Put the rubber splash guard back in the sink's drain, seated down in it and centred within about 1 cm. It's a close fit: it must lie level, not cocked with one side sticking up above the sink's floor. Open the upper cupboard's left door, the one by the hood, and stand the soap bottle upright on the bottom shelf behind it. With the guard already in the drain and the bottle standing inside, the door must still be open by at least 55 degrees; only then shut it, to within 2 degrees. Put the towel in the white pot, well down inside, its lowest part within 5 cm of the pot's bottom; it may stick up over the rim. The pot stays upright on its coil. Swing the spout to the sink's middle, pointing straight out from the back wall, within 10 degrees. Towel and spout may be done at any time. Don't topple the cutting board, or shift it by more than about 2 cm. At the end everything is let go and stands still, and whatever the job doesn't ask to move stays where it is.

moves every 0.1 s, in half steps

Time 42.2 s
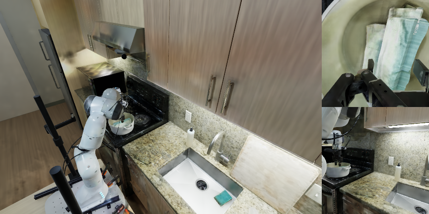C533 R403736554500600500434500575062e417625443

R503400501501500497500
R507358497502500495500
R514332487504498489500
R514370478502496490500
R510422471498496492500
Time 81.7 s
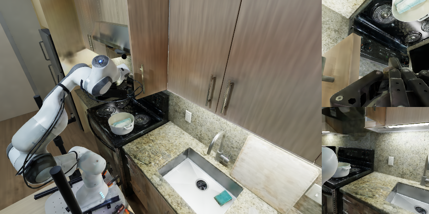C533 R446615474510574567401499515000e371630354

R547554454518488496500
R550550456518490496500
R557546462516492497500
R561542466516494497500
R566526489511494495500
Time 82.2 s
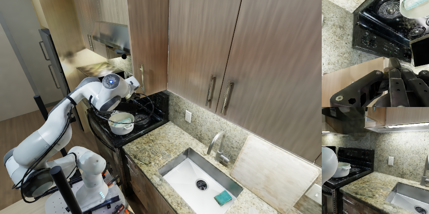C533 R458624466509566575401498514000e371636347

R568512508506494495500
R535496545506496495500
R508488574505498496500
R482486593505500496500
R468488600507504497500
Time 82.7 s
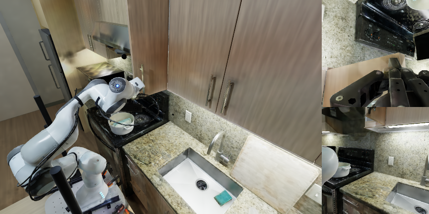C533 R463624474511561578401499514000e375634348

R461492600510508498500
R455496601512508497500
R460500601513510498500
R464502601514510498500
R471502602514510498500
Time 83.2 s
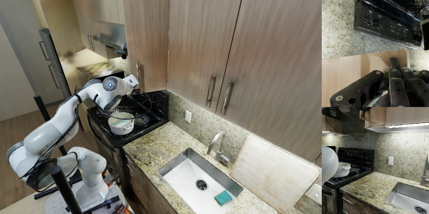C533 R457623491518554582402500522000e374631352

R475502605514510498500
R480502607514510496500
R484500612514510496500
R492500613514510496500
R497500614514510496500
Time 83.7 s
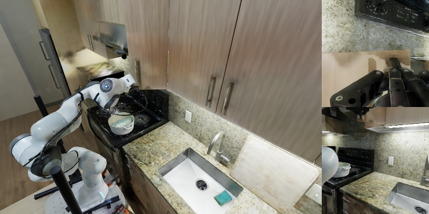C533 R455623508527544586405500530000e375625359

R506500615514510496500
R510500615514508496500
R517500614514508496500
R522496616515508495500
R527492618515508495500
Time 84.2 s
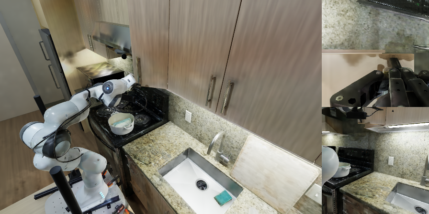C533 R459625525536534587408500538000e380617373

R533490620514508493500
R541488618513508494500
R543488613513508494500
R533488593509506496500
R531488583509504496500
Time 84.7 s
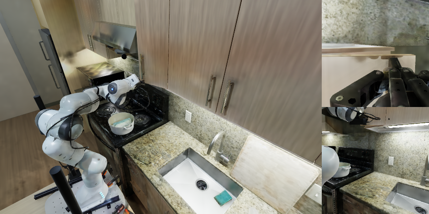C533 R467626539544526586411501545000e387612389

R525486572509504496500
R522484565509502496500
R519486559507502497500
R514486553
R510486549
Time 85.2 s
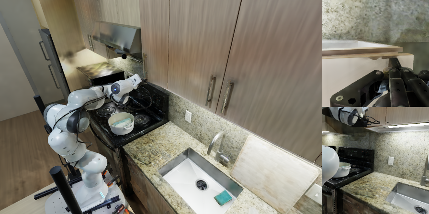C533 R472626546547521585412501548000e391610398

R507486543504498498500
R506486541505498497500
R505486539
R505488539504498498500
R505488538
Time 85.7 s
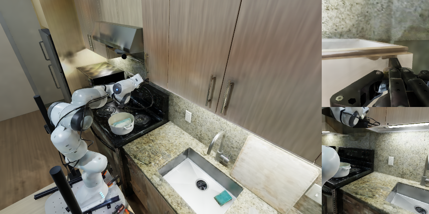C533 R475626549549519585413500550000e393610402

R501488535
R497488530
R493488528
R491488527
R490488525
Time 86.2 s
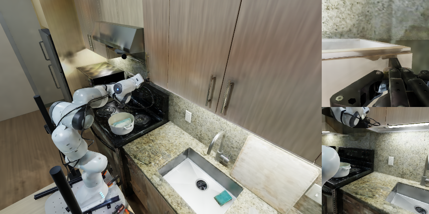C533 R476625550549519585413499550000e394610403

R490488525
R493492523
R497496517
R500500509
hold
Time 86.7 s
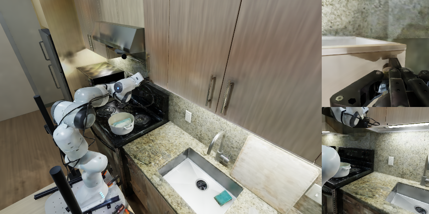C533 R474624553548518586413500548000e395610405

hold
R487500477
R479500461
R473500448
R473504448
R469508444498502501540
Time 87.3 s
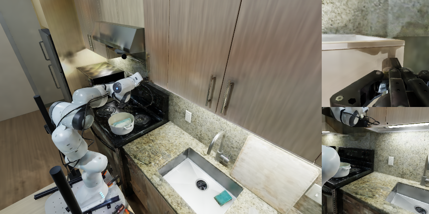C533 R473623550548517586412500548002e393610402

R470512446498502501540
R471512448498502501540
R474512450498500501540
R477512451498500501540
R478512453498500501540
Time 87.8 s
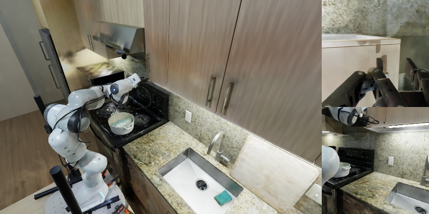C533 R470622546548517586413499548043e391610398

R477512456497500499540
R477512456497500499540
R480512463497500499532
R483512468497502499524
R484512472497502499515
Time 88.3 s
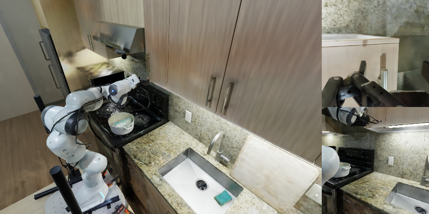C533 R469622543547517586412499548085e389611394

R486512476496502500507
R489512477
R491512476
R491510477
R492508484
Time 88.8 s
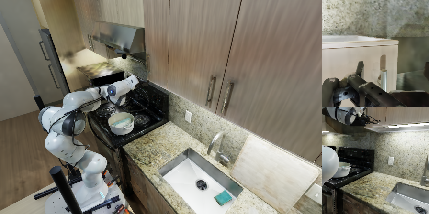C533 R468624541548518586413499549087e387611393

R496504491
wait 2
R502500504
R503500505
R503498505
R503500505
R504498505
R504498505
R504498505
R504498505
R504498505
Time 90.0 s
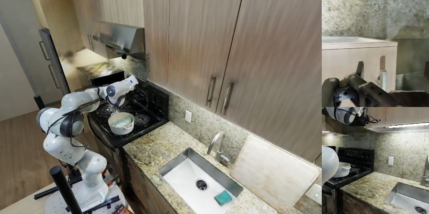C533 R467624539548519586413500549087e386611392

R504498503
R504496503
R504496503
R503496501
hold
hold
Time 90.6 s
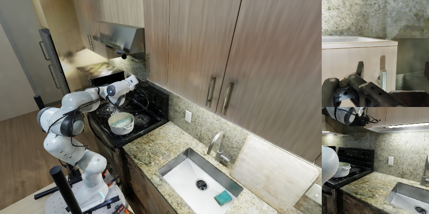C533 R467624540548518586413500549087e386611392

hold
hold
hold
hold
hold
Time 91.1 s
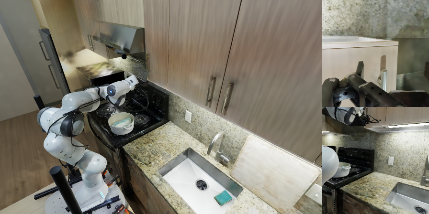C533 R467624540548518586413500549087e386611392

done
